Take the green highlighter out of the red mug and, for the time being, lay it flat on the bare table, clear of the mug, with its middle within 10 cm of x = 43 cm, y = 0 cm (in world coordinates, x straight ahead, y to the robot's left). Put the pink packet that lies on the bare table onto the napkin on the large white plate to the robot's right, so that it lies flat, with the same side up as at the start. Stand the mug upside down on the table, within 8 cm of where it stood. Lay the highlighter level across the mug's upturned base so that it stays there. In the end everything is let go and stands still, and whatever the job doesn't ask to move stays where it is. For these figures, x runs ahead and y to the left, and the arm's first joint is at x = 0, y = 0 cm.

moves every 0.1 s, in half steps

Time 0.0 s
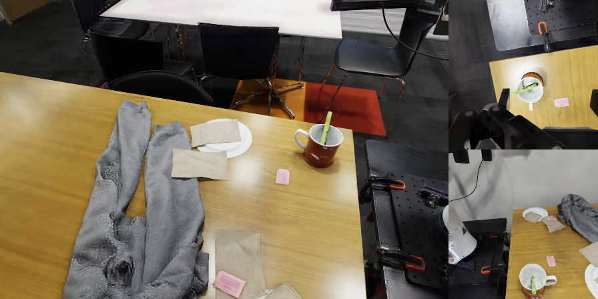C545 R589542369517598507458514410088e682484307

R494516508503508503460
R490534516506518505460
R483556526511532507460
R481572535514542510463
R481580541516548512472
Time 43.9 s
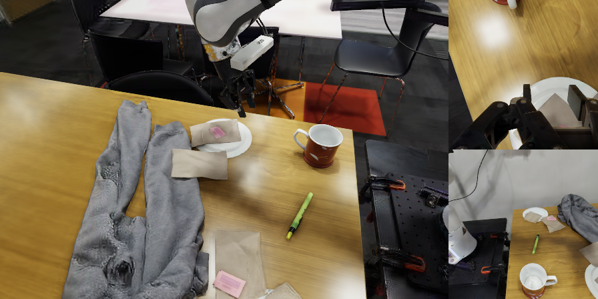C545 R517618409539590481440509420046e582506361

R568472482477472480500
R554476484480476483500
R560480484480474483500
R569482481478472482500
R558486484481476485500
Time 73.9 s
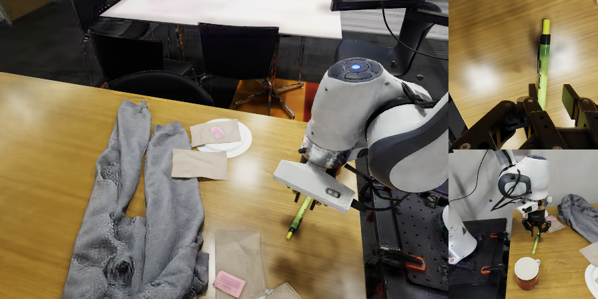C545 R546633341500600500416500555034e609476326

R501534502500502500494
R501534502
R501546504
R499546504
R497546505
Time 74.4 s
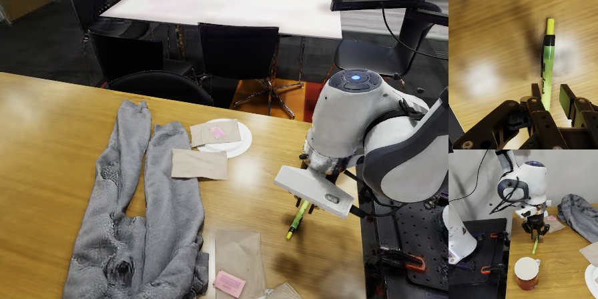C545 R547638341499600500417499556028e604478325

R494542506
R491538505
R487528504
R486526502
R486526502
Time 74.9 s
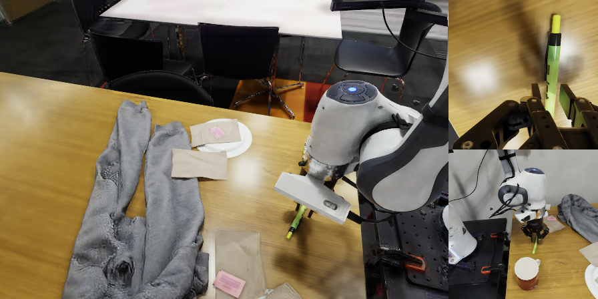C545 R547643341499600500417499556028e599480326

R488528502
R489528503
R489522503
R488518502
R488512502
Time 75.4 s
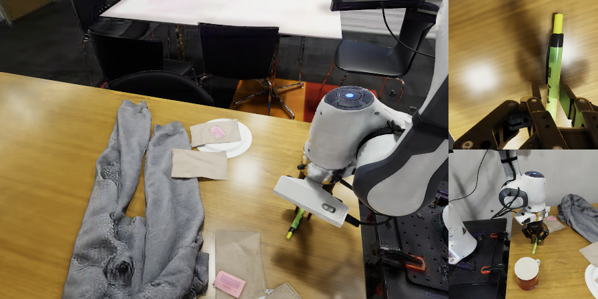C545 R547645341499600500417499556028e596482326

R488510502
R488508502
R488508502
R490508501
R494506500
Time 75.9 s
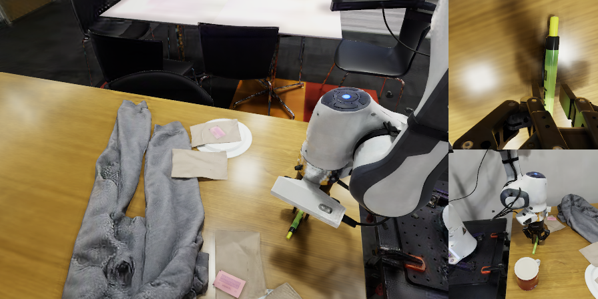C545 R546646341499600500417499556028e595483326

R498504499
hold
hold
hold
hold
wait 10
